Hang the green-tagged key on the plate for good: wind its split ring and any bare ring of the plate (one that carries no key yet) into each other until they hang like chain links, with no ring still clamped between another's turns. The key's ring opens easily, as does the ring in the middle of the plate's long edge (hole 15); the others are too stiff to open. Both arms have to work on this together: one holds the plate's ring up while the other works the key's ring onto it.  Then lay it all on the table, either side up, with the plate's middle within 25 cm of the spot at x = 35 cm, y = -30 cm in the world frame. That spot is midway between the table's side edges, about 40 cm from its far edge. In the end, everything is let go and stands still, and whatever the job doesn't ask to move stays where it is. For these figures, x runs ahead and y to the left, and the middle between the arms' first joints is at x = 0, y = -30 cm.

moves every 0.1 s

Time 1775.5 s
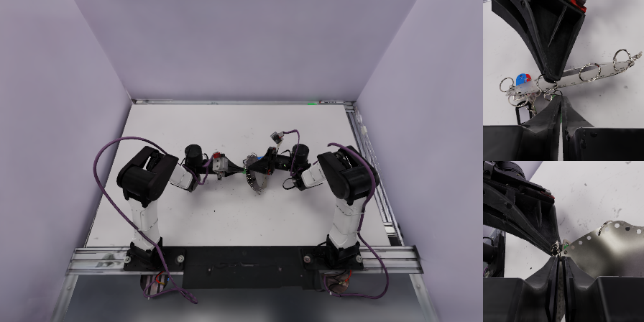C559 R507687358404508528525569567002 L505688356599511501498534406003

L500501500510499500500
L500500500507500500500
L500500500504501500500
hold
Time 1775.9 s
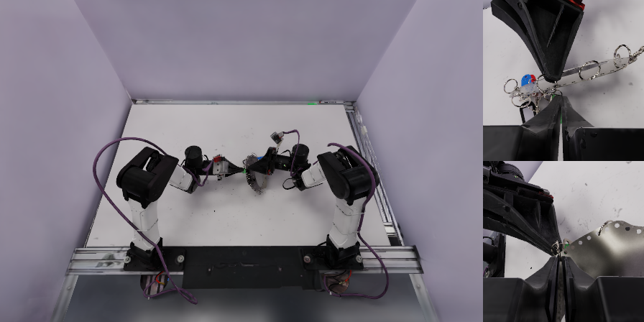C559 R507687358404508528525569567002 L505688356599511503498540408003

hold
hold
hold
L500500499504500500500
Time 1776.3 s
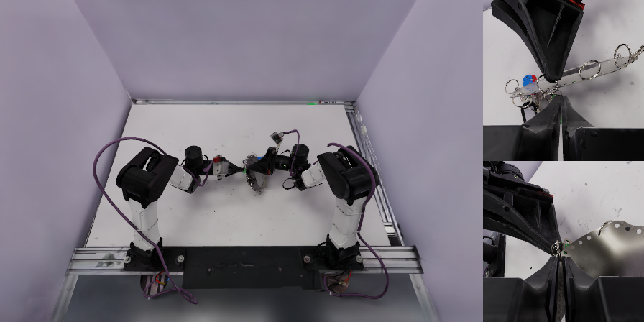C559 R507687358404508528525569567002 L505688356599511503498541409003

L500500499508500500500
L500500498512499500500
L500500499514499500500
L500500499511499500500
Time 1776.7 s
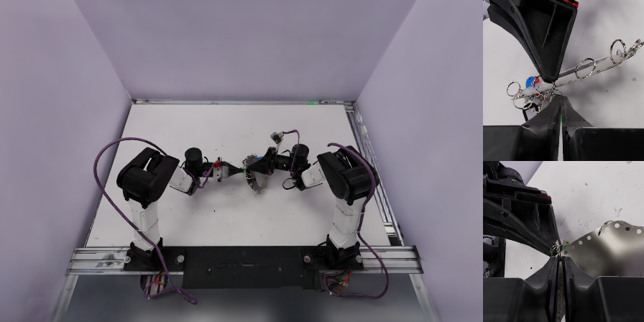C559 R507687358404508527525569568002 L505689355599511504498548413003

L500499501507499500500
L499499502503498500500
hold
hold
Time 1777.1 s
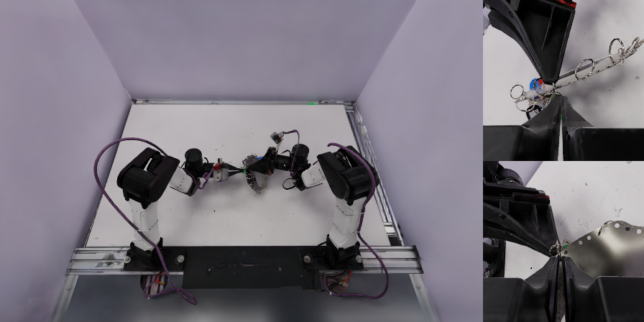C559 R507687358404508527525569568002 L505689355599511504497554416003

L499500502
hold
hold
hold
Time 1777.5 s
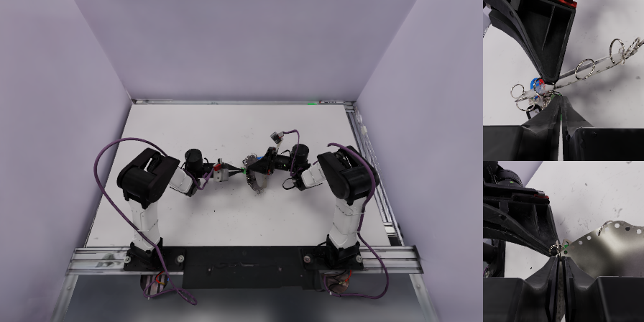C559 R507687358404508528525569567002 L505689355599511505498554416003

hold
L500500500504500500500
L500500499508500500500
L500500499512499501500
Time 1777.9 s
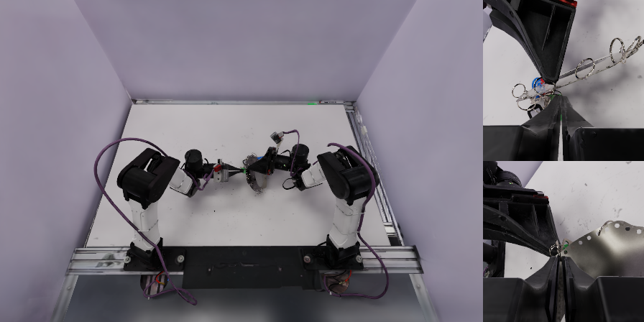C559 R507687358404508528525569567002 L505689355599511506499556417003

L500500500515499501500
L500500501512499501500
L500499501508500500500
L500499501505500500500
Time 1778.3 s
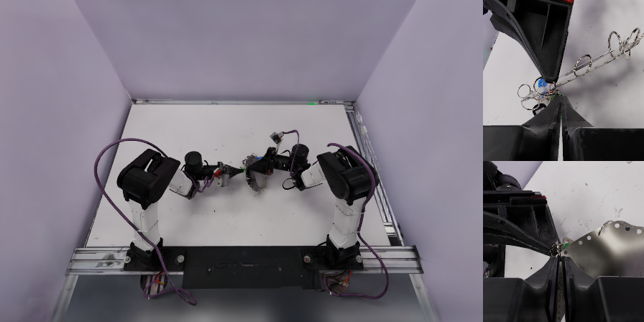C559 R506687358404508527525569568002 L505689354599512508499563423003

L500499501503500500500
hold
hold
hold
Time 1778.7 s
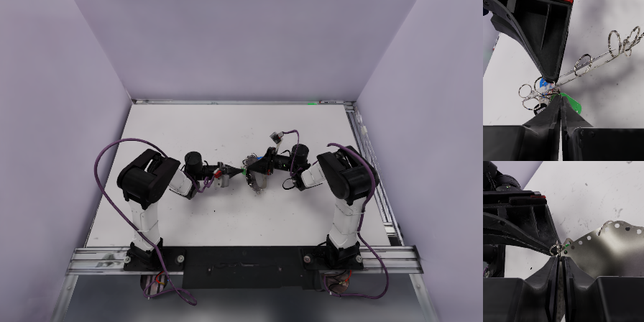C559 R506687358404508528525569567002 L505689355599512509499565424002

hold
hold
hold
hold
L500500500505500500500
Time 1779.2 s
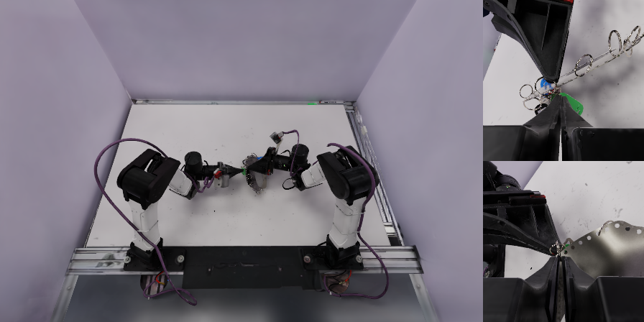C559 R506687358404508528525569567002 L505689355599511509499566425002

L500500500509500500500
L500500500512499501500
L500501500514499501500
L501500500511499501500
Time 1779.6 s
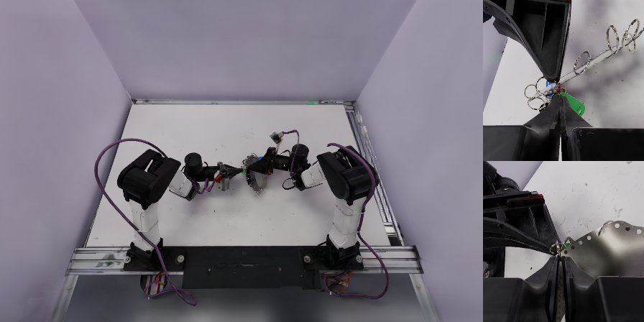C559 R506687358404508528525569567002 L505690355599512511499572431002

L501500500508500500500
L501500500505500500500
L500500500503500500500
hold
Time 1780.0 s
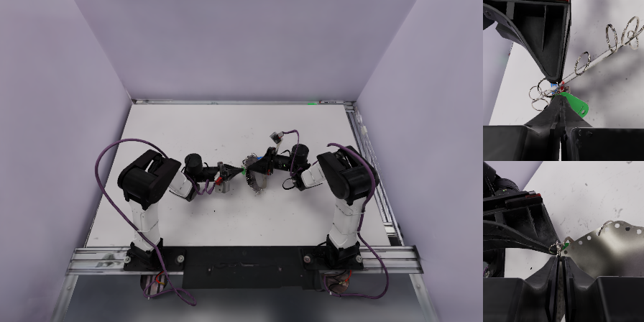C559 R506687358404508528525569567002 L505689355599511511499576435001

hold
hold
L500503499499500500505
L500504498
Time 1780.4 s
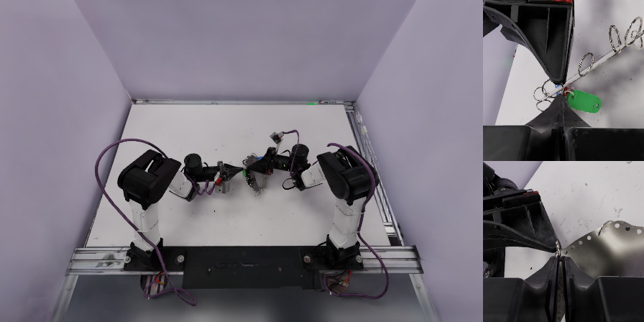C559 R506687358404508528525569567002 L505688355599510512500578437000

L500505498
L500500500500500500500
L500500500
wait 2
L497500500500500500490
L495500499
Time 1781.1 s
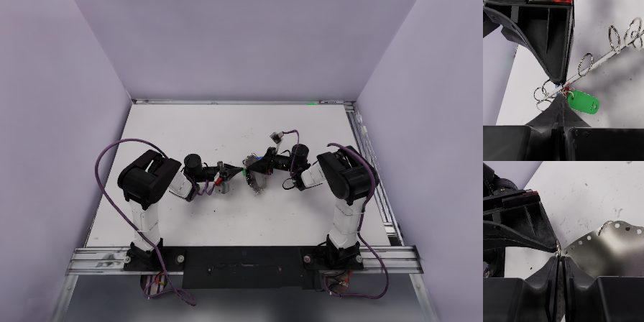C559 R506687358404508528525569567002 L505688355599510512500578437000

L493500499
L492499499
L491497500500501500517
L490495500501501499517
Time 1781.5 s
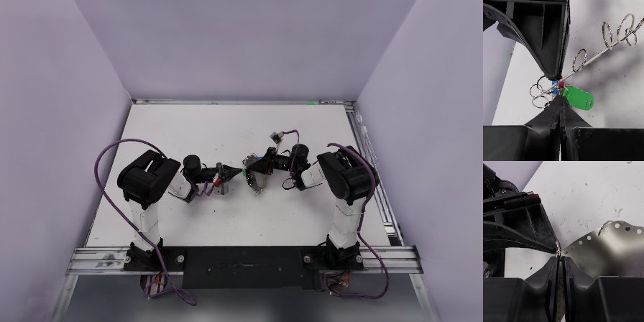C559 R506687358404508528525569567002 L504690354599511512500577436008

L489494500501501499532
L490493498501502499518
L490491498502502499529
L490490498502502499518
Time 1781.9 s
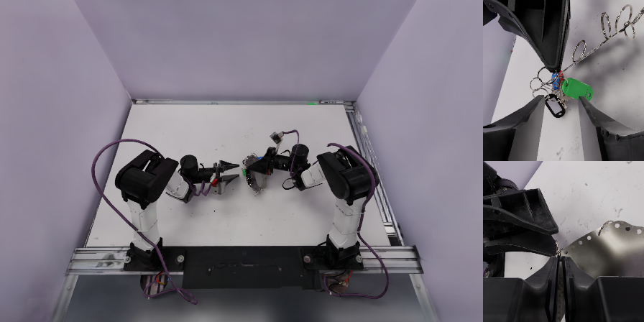C559 R506687358404508528525569567002 L501690354599511513500577436043

L492491498502502499512
L495492499
L497494499
L498494499
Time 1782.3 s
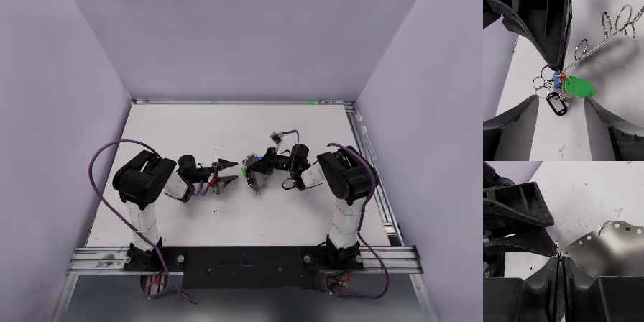C559 R506687358404508528525569567002 L500689354599510513500577436049

L498494499
L497494499
L498495500
L498498500
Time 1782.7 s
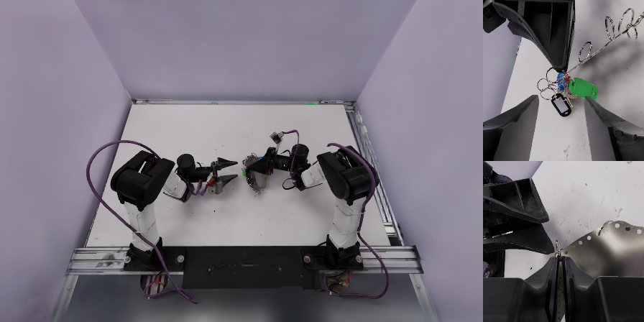C559 R506687358404508528525569567002 L499687354599509512500578438049

hold
L500502500
L500502500
hold
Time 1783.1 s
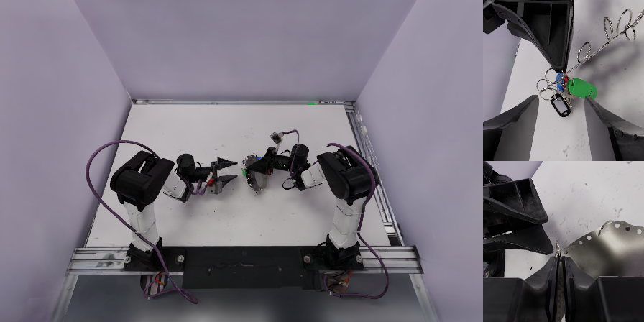C559 R506687358404508528525569567002 L499687354599509511500578437049

hold
hold
hold
hold
L499500501492499501500
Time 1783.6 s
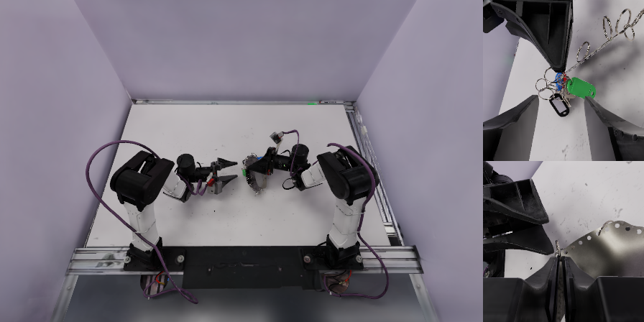C559 R506687358404508528525569567002 L499687354599510511499577437049

L498499501485499501500
L497498501478499501508
L497497502474498501508
L498498501472499501510
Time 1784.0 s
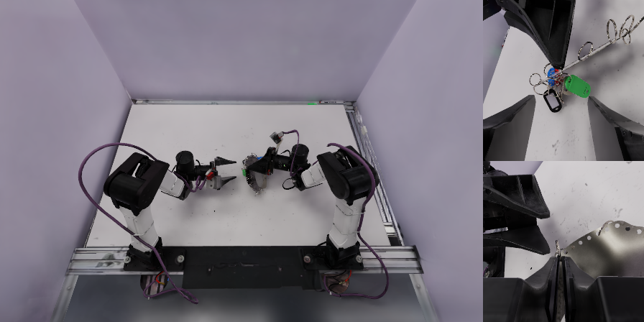C559 R506687358404508528525569567002 L498687354599513511500566425057

L498499500470499501505
L498500499469500501508
L498500499469499501505
L498500499469500501508
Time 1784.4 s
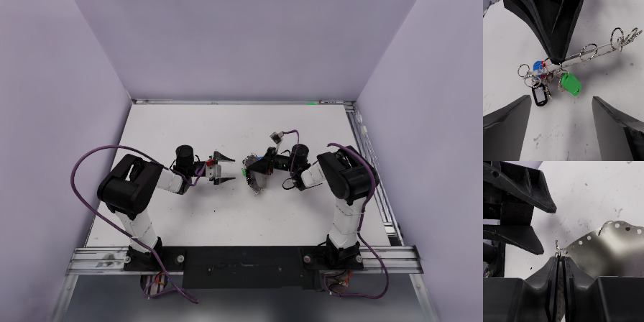C559 R506687358404508528525569567002 L497686355598517509500545411066

L499499498469500501505
L500498498476500501500
L500498497484501500500
L501498496491501500500
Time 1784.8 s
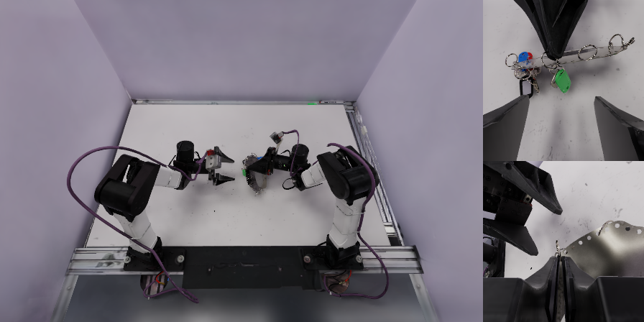C559 R506687358404508528525569567002 L497687355598520507501526403070

L501497498495501499500
L502495500497501499500
L502494501
L502494501
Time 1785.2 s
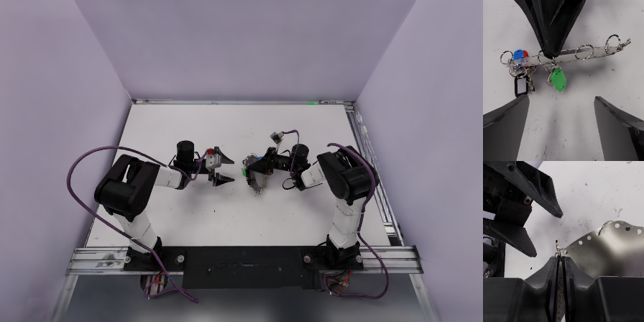C559 R506687358404508528525569567002 L497687355598521506501522402070

L502495501
L501497500
hold
hold
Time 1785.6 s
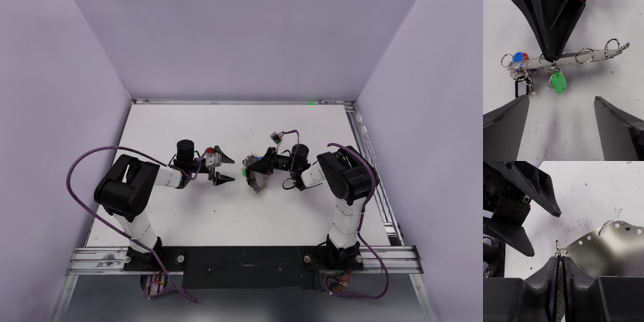C559 R506687358404508528525569567002 L497686355598520505500522402070

hold
R502501500503500498499
R503503501507499496499
R504504501510498494499
R504503501512498493499
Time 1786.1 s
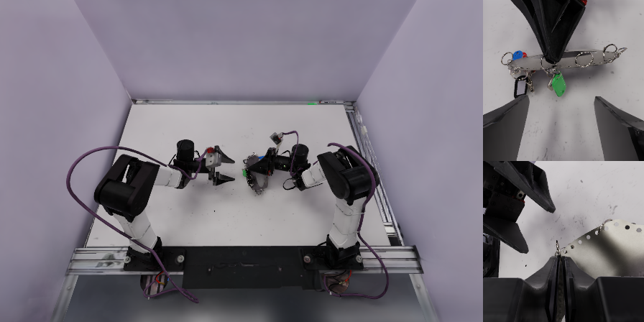C559 R507689358404510528527567569002 L497686355598520505500522402070

R504501502514498493499
R504499502515497493499
R504499503516497493499
R504500503516497493499
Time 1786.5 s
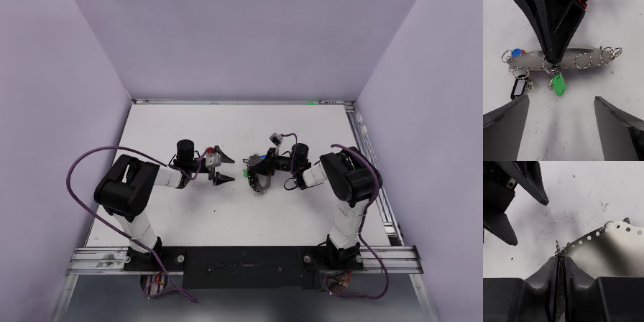C559 R509692358405514527530558576002 L497686355598520505500522402070

R503498502513497495499
R501496502510498497499
R500495502507498498499
R500494501505499499499
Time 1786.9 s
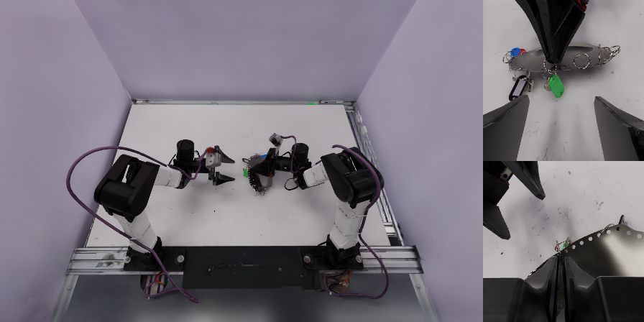C559 R509693358405516527531552580002 L497686355598520505500522402070

R499493501504499500499
R499492502504499500499
R499492502504499500499
R499494502503499500499
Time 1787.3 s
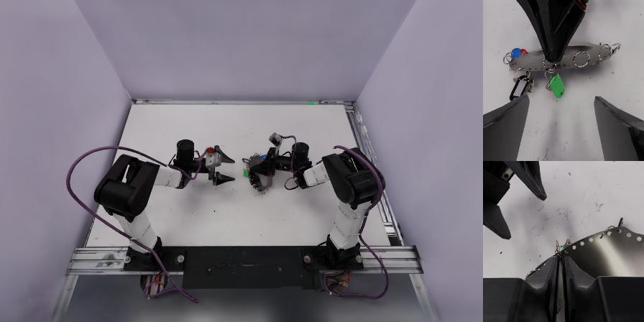C559 R509692358405516527531549581002 L497685355598520505500522402070

R499496501
hold
hold
R503502500503499498499
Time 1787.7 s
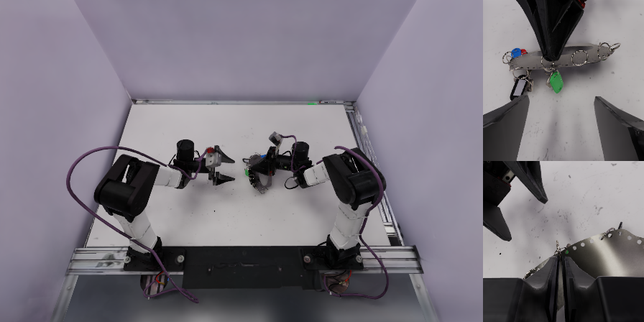C559 R509691358405516527531548582002 L497685355598520505500522402070

R506505501507498494499
R509506501510498492499
R511507502512498490499
R512509502513497489499
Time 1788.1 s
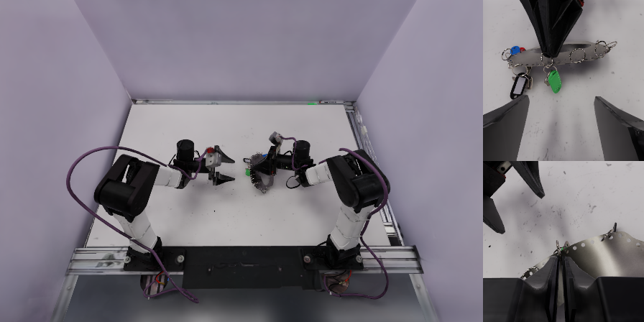C559 R511692359406519527532538587002 L497685355598520505500522402070

R513512502512498488499
R514514502512498488499
R514514502512498488499
R513515502510499488499
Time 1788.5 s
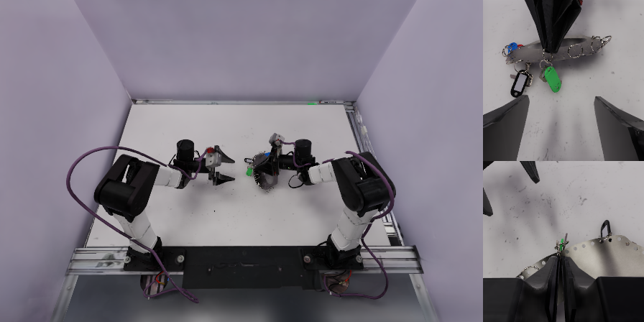C559 R515694359407525526532523592002 L497685355598520505500522402070

R511516503509500488499
R510516503508500488499
R510516502507501488499
R510515502507501488499
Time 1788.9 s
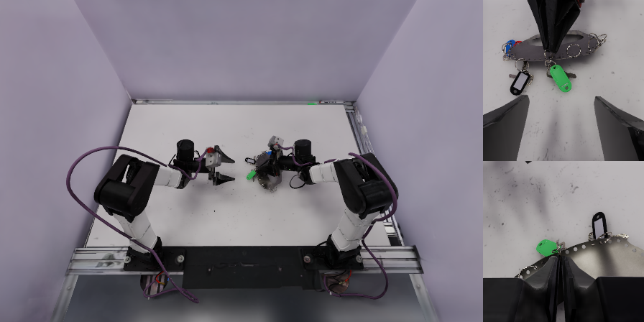C559 R517698360409532528533512594002 L497685355598520505500522402070

R510514502507501488499
R510514501507500488499
R509515501506500487499
R508515501504500489499
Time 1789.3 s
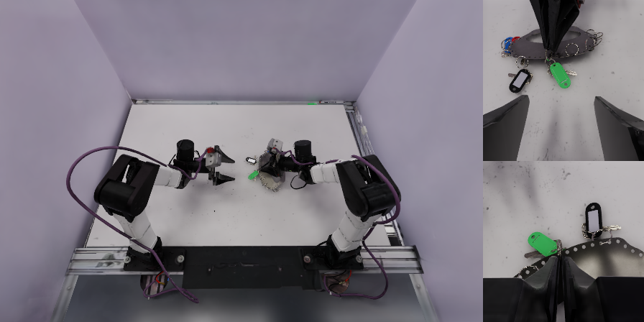C559 R520700361412538530534502594002 L497685355598520505500522402070

R506514500501500491499
R505513500499501493499
R504513499498501494499
R504514499498501495499
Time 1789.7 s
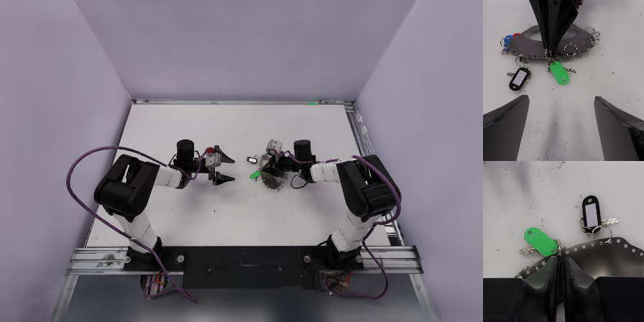C559 R522703361415543531534498594002 L497685355598520505500522402070

R504515499497501495499
R503513499497501496499
R502512498497501497499
R501512497497501497499
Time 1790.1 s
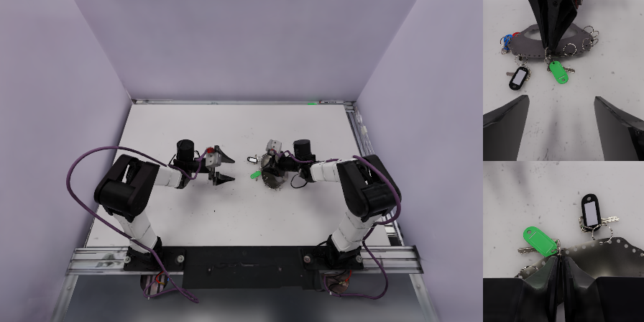C559 R522703362416544532534496594002 L497685355598520505500522402070

R501512497497500498499
R501512497496500498499
R501512497496501498499
R500511497496501498499
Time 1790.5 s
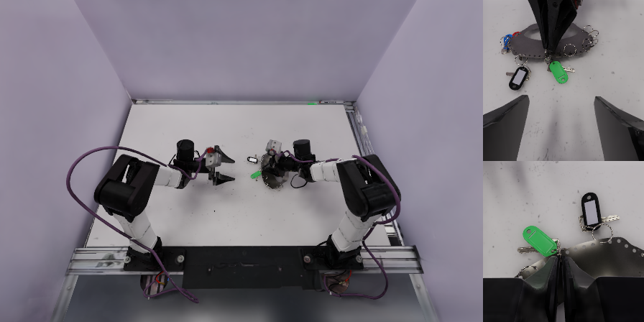C559 R523704362417545532534496594002 L497685355598520505500522402070

R501510497497501498499
R500507497
R500504497
R499502498
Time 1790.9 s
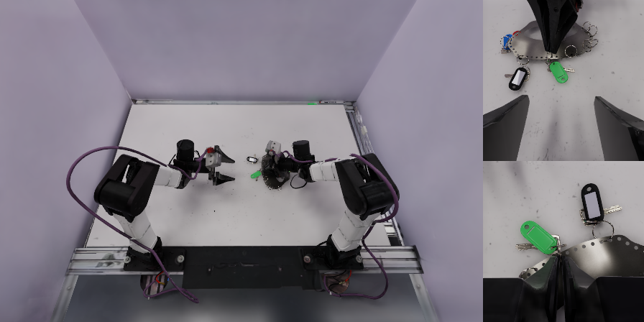C559 R523706362418547532535497594002 L497685355598520505500522402070

R499502498
R499501498
R499501498
hold
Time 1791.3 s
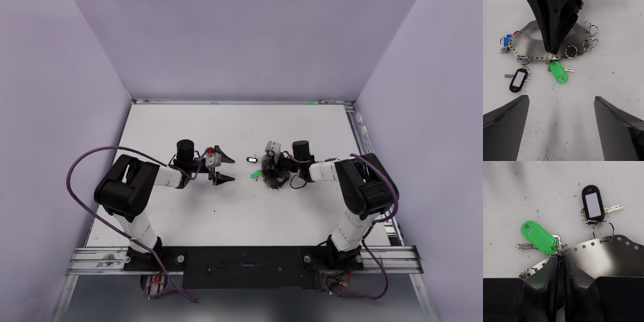C559 R523706362418547532535497594002 L497685355598520505500522402070

hold
hold
hold
hold
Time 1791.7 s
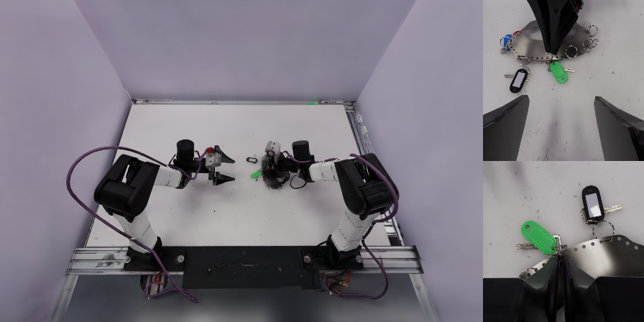C559 R523706362418547532534497594002 L497685355598520505500522402070

hold
hold
hold
hold
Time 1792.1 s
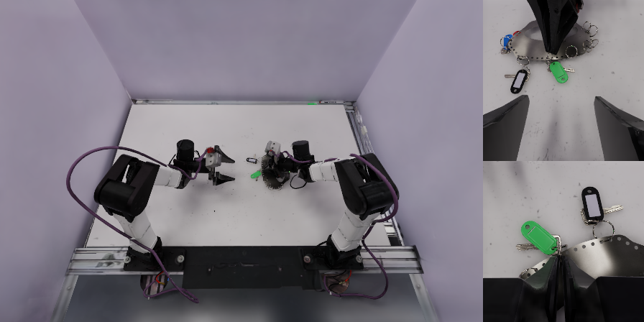C559 R523706362418547532534497594002 L497685355598520505500522402070

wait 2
R502501499
R505502500
R507503500
R509504501
R510505500
R512505500
R511504501
